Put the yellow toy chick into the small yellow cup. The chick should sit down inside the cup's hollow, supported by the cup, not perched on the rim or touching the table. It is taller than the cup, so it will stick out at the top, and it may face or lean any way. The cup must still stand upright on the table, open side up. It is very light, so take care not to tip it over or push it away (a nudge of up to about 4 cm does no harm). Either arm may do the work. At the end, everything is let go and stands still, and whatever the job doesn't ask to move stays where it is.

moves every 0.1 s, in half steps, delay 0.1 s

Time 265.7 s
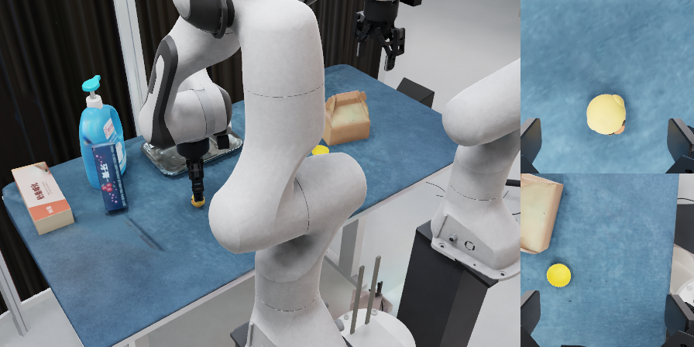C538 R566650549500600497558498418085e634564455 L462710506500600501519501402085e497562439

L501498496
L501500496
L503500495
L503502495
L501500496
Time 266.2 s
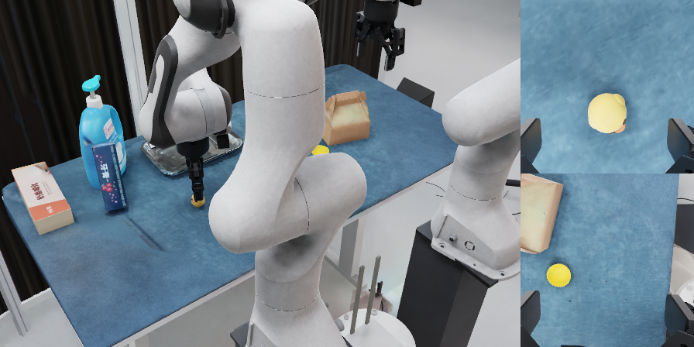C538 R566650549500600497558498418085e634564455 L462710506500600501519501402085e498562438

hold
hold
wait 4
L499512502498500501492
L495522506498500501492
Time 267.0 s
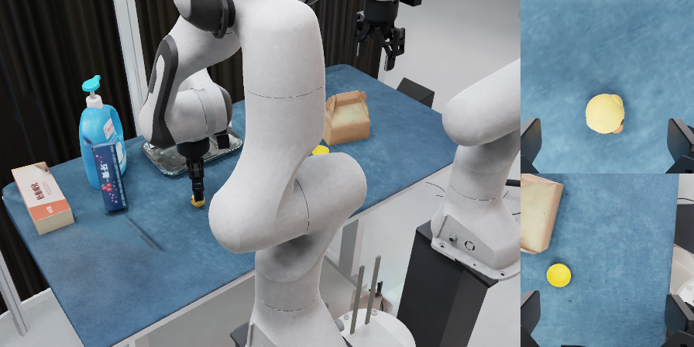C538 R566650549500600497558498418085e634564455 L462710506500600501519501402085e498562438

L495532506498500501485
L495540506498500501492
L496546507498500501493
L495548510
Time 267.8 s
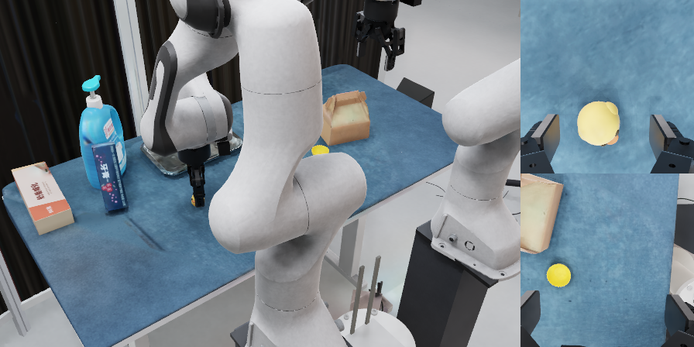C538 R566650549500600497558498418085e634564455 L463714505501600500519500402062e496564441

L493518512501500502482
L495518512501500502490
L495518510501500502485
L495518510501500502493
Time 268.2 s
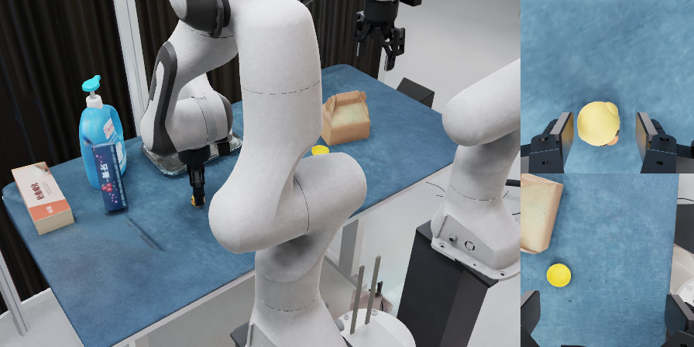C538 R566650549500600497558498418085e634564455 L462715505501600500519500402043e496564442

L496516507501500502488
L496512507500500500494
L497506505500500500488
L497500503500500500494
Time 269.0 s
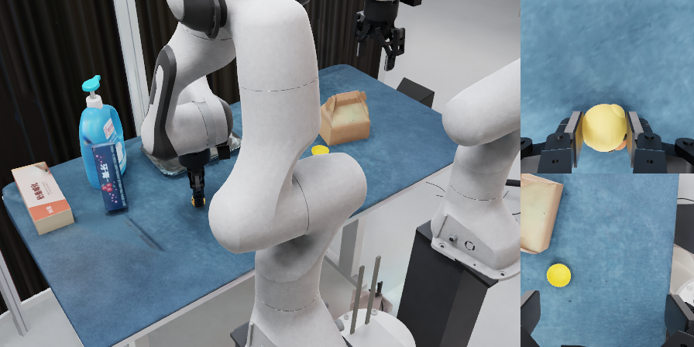C538 R566650549500600497558498418085e634564455 L462717506500600501519501402029e495565444

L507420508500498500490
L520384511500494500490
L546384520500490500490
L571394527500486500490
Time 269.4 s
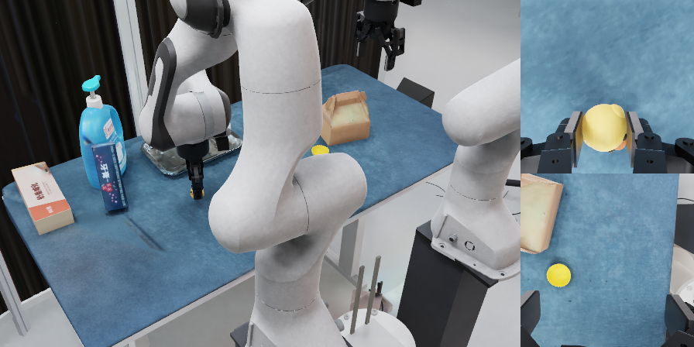C538 R566650549500600497558498418085e634564455 L462711509500600501521501402029e497563441

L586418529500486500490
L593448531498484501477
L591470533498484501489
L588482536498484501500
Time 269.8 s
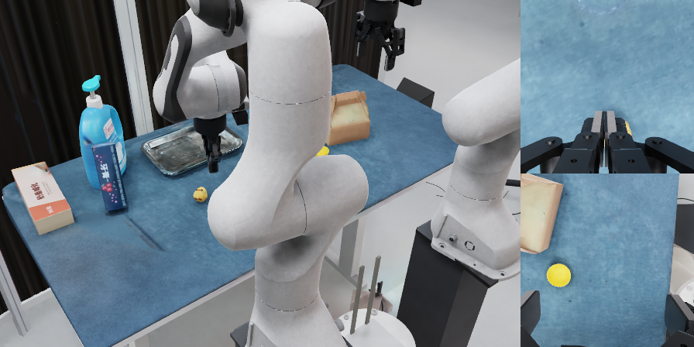C538 R566650549500600497558498418085e634564455 L473701516500600502529502404001e503560434

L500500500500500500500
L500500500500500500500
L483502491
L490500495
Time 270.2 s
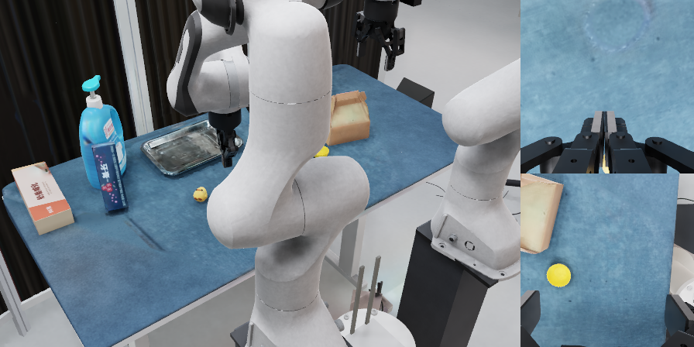C538 R566650549500600497558498418085e634564455 L479700519500600502533502406002e504560435

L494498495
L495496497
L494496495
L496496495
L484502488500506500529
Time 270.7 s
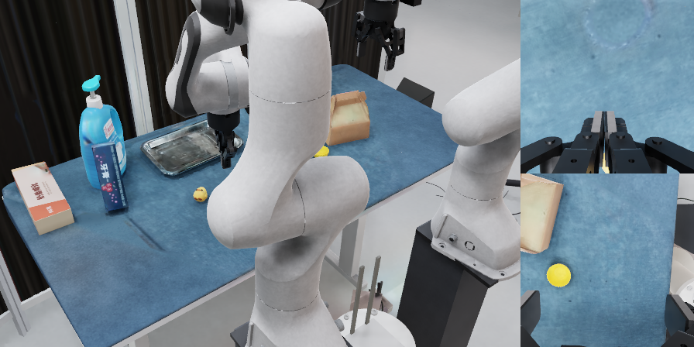C538 R566650549500600497558498418085e634564455 L479700519500600502533502406002e504560435

L472506483500510500529
L455516474498514501540
L447522470498514501540
L453524470498512501536
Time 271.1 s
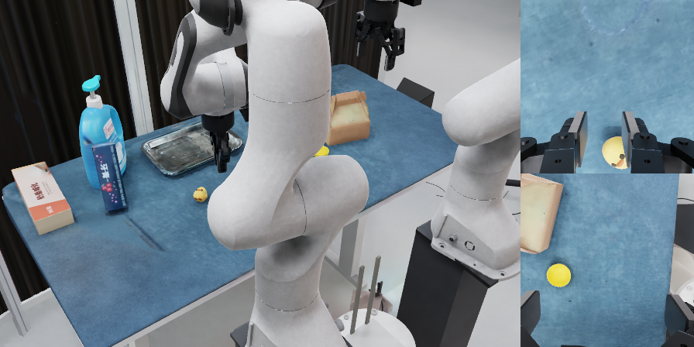C538 R566650549500600497558498418085e634564455 L475701517500600502529502404031e503561436

L458524473498510501540
L465520475500510500536
L470516478500508500524
L475514480500508500513
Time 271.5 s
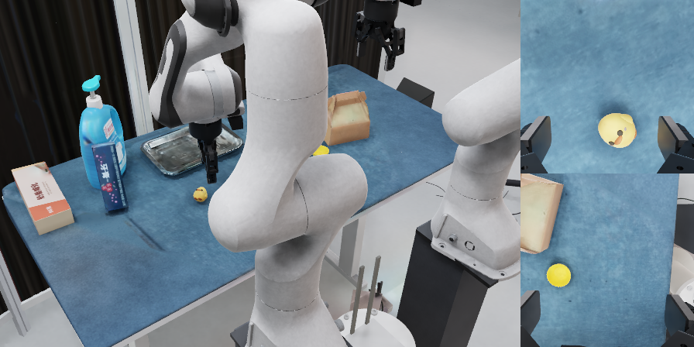C538 R566650549500600497558498418085e634564455 L468704514500600501525501403078e500561437

L480510481500506500500
L483510484500506500500
L483508484500506500500
L483508484500506500500
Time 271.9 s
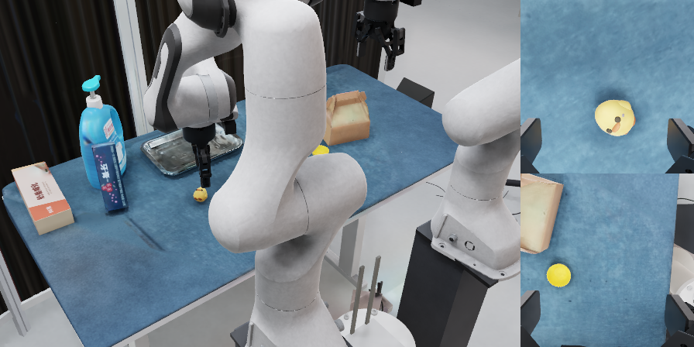C538 R566650549500600497558498418085e634564455 L465706513500600501523501403085e499562438

L483508484500506500500
L488506487
L493506490
L497504490
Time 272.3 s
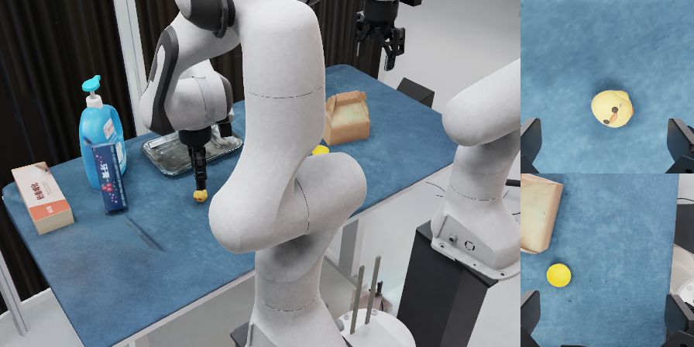C538 R566650549500600497558498418085e634564455 L463707512500600501521501402085e498562438

L498502492
L498502492
L498500492
L500500492
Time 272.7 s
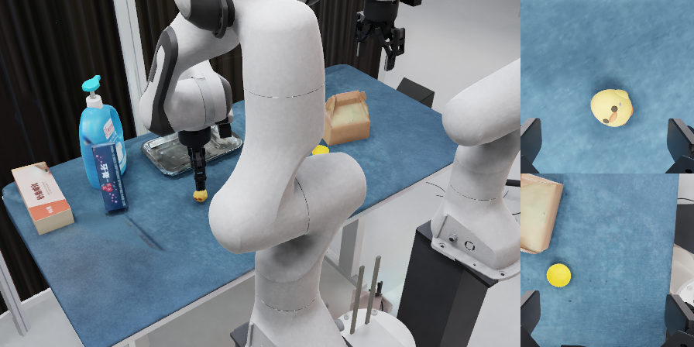C538 R566650549500600497558498418085e634564455 L462707512500600501521501402085e498562438

L500500494
L503500495
hold
hold
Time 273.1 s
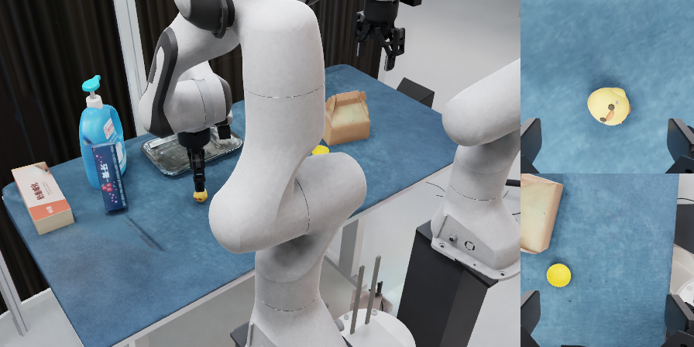C538 R566650549500600497558498418085e634564455 L462707511500600501520501402085e498562438

hold
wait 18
L501508502499484498500
L501514504498470499500
L503526503498456499493
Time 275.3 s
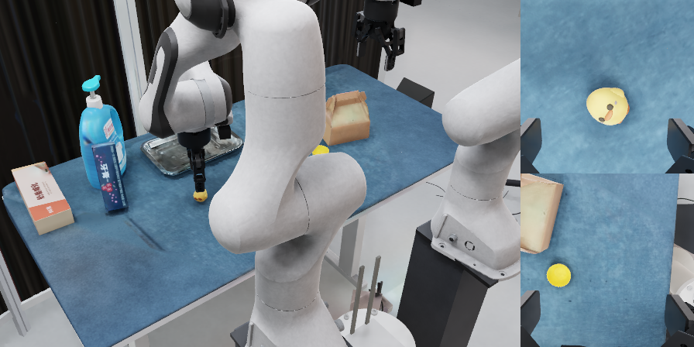C538 R566650549500600497558498418085e634564455 L462707511500600501522501403085e498562438

L505538503498450499493
L506548505498448499489
L502554506500448500495
L500548508500460500500
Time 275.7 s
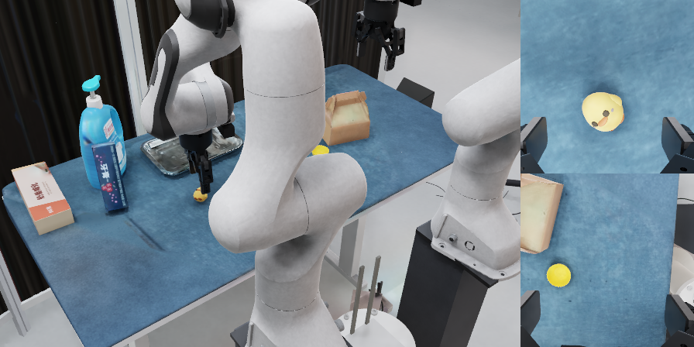C538 R566650549500600497558498418085e634564455 L464709510500600500543500410076e498563439

L498546509500464500500
L497542509499468498500
L495534510500474500500
L495534510500482500500
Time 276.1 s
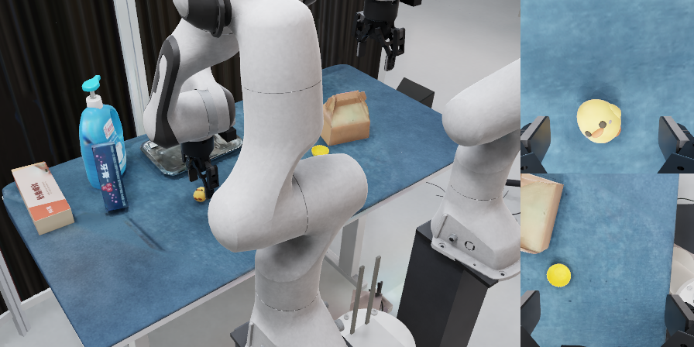C538 R566650549500600497558498418085e634564455 L464713510500600500557500418074e497564442

L493534512500488500500
L495534512500492500500
L495530512500492500487
L495526512500494500487
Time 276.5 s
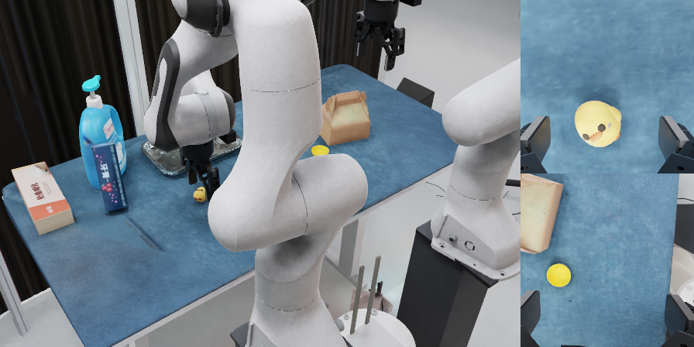C538 R566650549500600497558498418085e634564455 L464715509500600501560500420073e496565443

L495522512500494500479
L497520511500494500490
L497520509500494500482
L497520509498494501490
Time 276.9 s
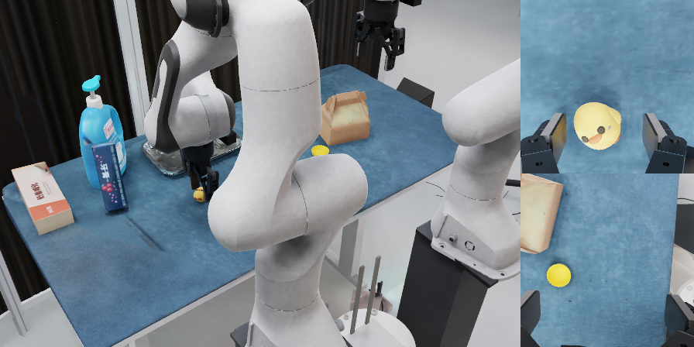C538 R566650549500600497558498418085e634564455 L464716509500600501560500420052e496565444

L496516507498496501484
L497510509500498500493
L496506507500498500488
L496504507500498500494
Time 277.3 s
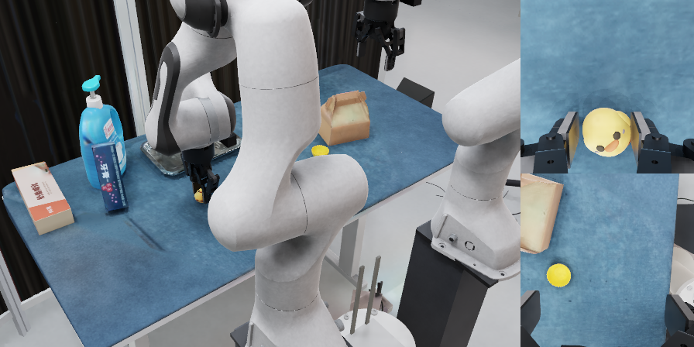C538 R566650549500600497558498418085e634564455 L464717510500600500561500421036e495566446

L497504503500498500489
L499504502500500500494
L500502500500500500469
L502502499500500500470
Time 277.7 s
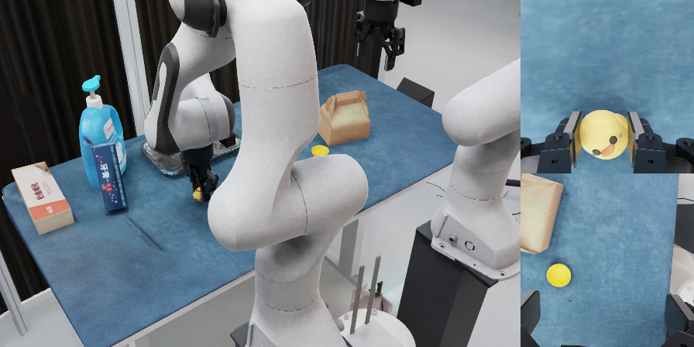C538 R566650549500600497558498418085e634564455 L464718510500600500562500422030e495566447

L502500499500500500470
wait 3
L502480499
L502460499
L509422503
L516388506
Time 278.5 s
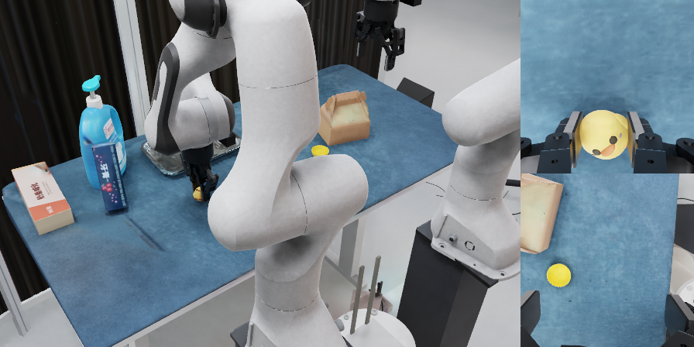C538 R566650549500600497558498418085e634564455 L464717511500600500562500422030e496566446

L538382516
L558388520
L570410523
L581442526
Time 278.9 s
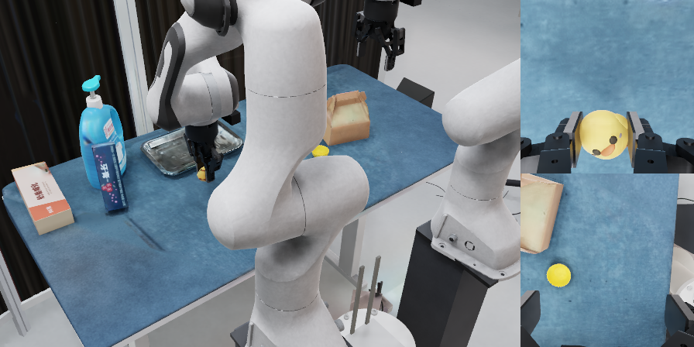C538 R566650549500600497558498418085e634564455 L468704516500600501563501422030e500562439

L584466529
L583480532
L582486536
L580490539
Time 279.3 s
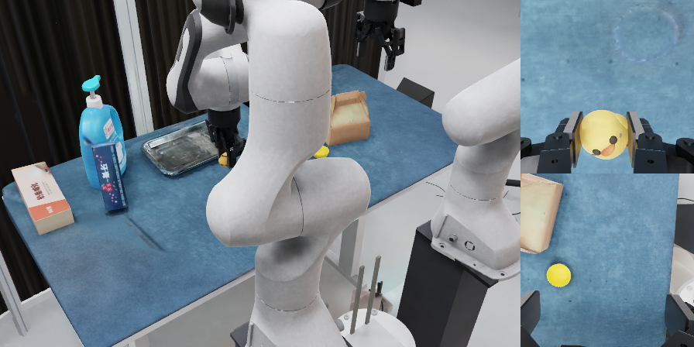C538 R566650549500600497558498418085e634564455 L481699522500600502563501422030e505561436

L577492542
L576496544494500502490
L576500544
L574500545
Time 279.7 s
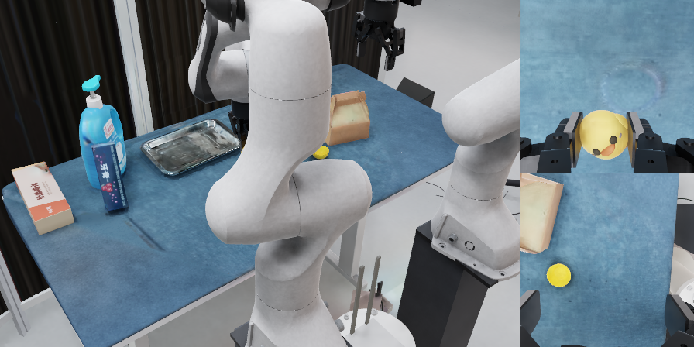C538 R566650549500600497558498418085e634564455 L493698528501600502563501422030e507561438

L573500547
L571500548495502504490
L569498548495502504490
L569498548495502506490
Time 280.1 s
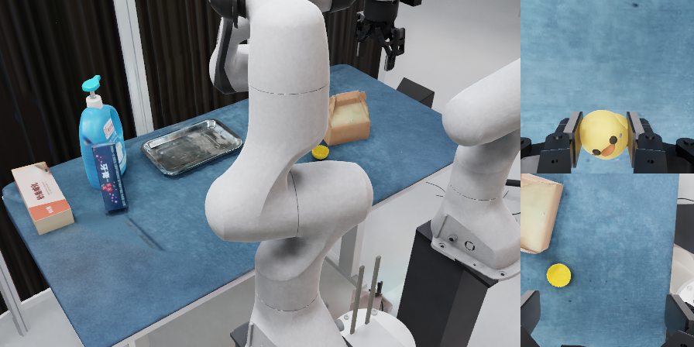C538 R566650549500600497558498418085e634564455 L508698536502600502564500423030e509563443

L569498548497502505490
L569498548497502505490
L569502550497502505490
L569504550495502506490
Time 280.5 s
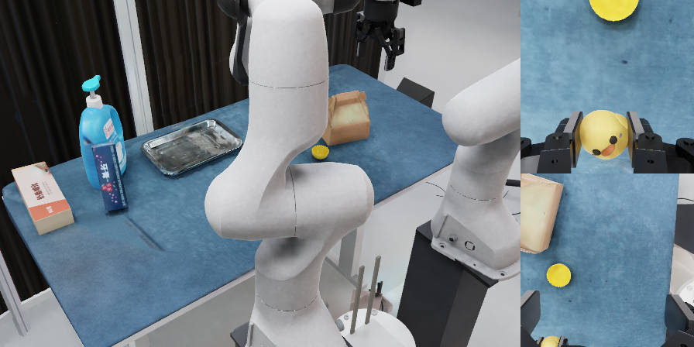C538 R566650549500600497558498418085e634564455 L520699543502600502564500423030e511566449

L565506549495502506490
L543506537495502506490
L531510533497502505490
L521514527497502505490
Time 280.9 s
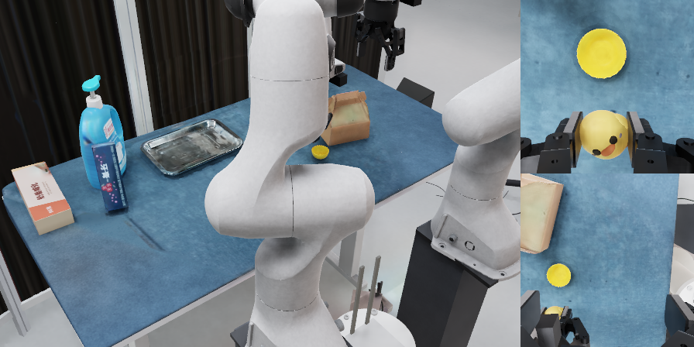C538 R566650549500600497558498418085e634564455 L531700549502600501564500423030e513569454

L518514524497502505490
L517512522497502505490
L515508521498502507490
L507502517498502507490
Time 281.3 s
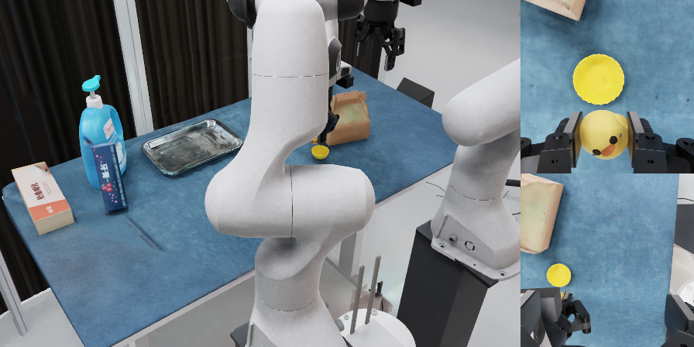C538 R566650549500600497558498418085e634564455 L536704552502600501565499424030e514572459

L499502511500504506490
L494504508499504504490
L489506505499502504490
L490508507
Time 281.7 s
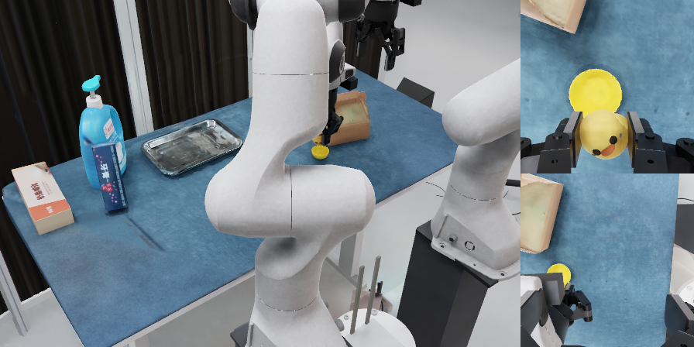C538 R566650549500600497558498418085e634564455 L538705553502600500564499424030e515573461

L490508509
L490504509502502506490
L490500509502504506490
L490494509502504506490
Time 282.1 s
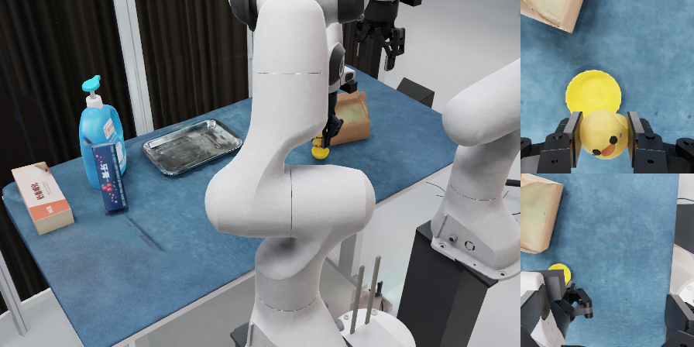C538 R566650549500600497558498418085e634564455 L539708553502600499565498424030e515574462

L490492509502504506490
L488490510502502506490
L488490508
L489492505
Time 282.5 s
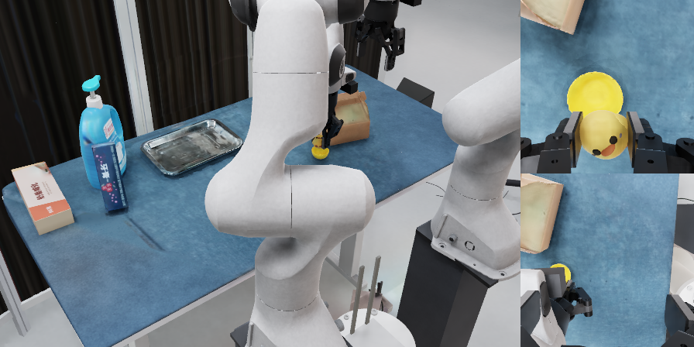C538 R566650549500600497558498418085e634564455 L538708554501600500564499423030e515575463

L492494502
L493496498
L493496496
L494498495
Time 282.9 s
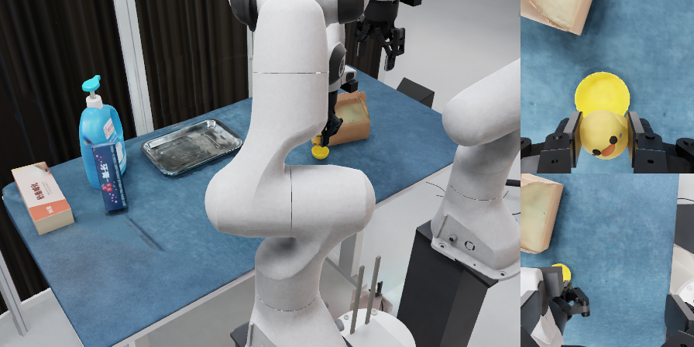C538 R566650549500600497558498418085e634564455 L538707555500600501564501423030e515575463

L497498497
L501498498
L503496497
L504496499
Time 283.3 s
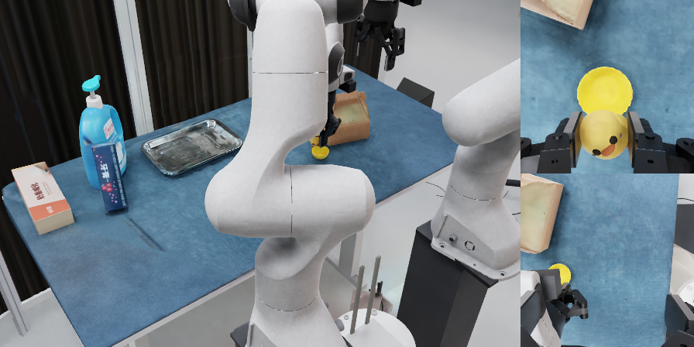C538 R566650549500600497558498418085e634564455 L537707554499600500564500423030e515575463

L502498499
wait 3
L504500505
L510502512
L516504518
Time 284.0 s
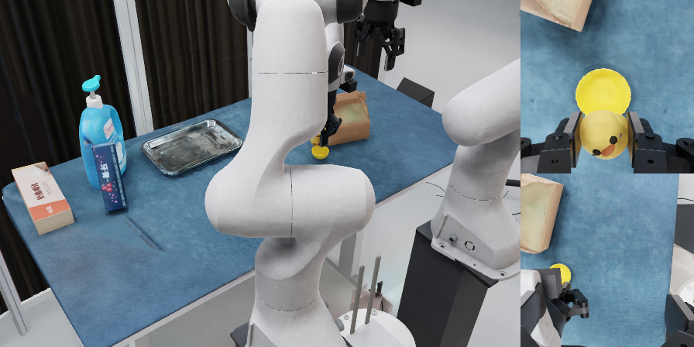C538 R566650549500600497558498418085e634564455 L537707555500600500564500423030e515575463

L520508523
L520516523
L517524522
L513532515
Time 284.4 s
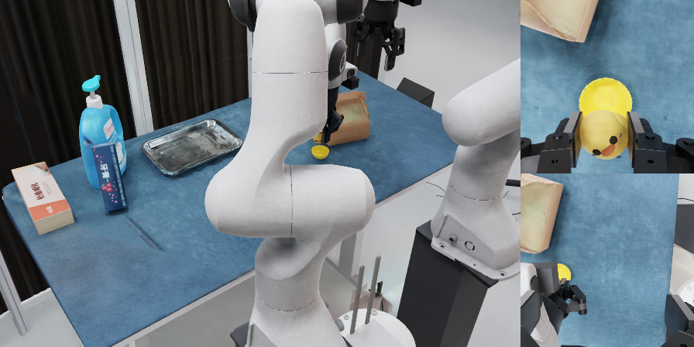C538 R566650549500600497558498418085e634564455 L539706557500600500564500423030e515575464

L512536511
L509536510
L509536510
L509532510
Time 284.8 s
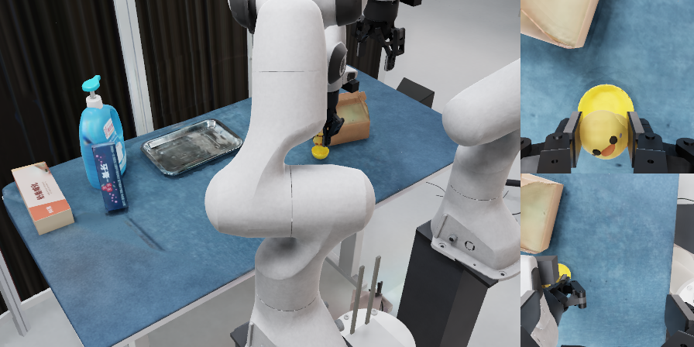C538 R566650549500600497558498418085e634564455 L539709557500600499564499423030e515577466

L509530510
L510526512
L508522512
L508520512
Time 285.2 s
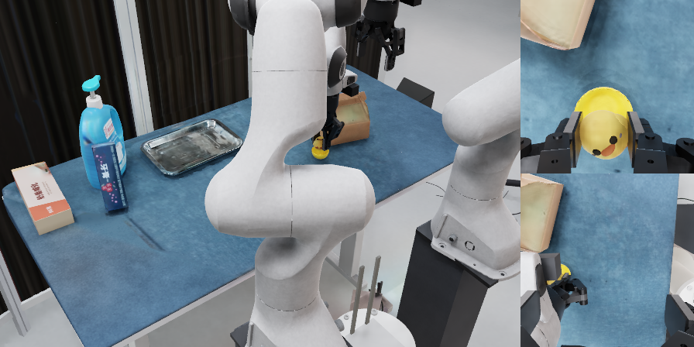C538 R566650549500600497558498418085e634564455 L539712556500600498564499423030e515578467

L508518512
L508516512
L506516513
L506514513504500501525
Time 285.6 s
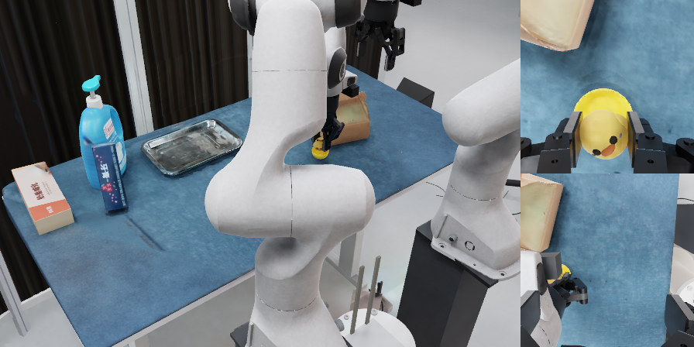C538 R566650549500600497558498418085e634564455 L540712557500600498564499423030e515579467

L505514509504500501525
L502512506502500501525
L499506504500500500520
L497500503500500500507
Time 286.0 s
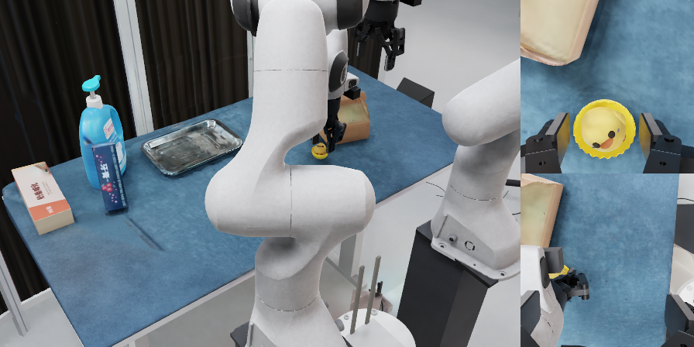C538 R566650549500600497558498418085e634564455 L541714558500600500564500423048e516580468

L496496501
L498496499
L499496496
L501496496
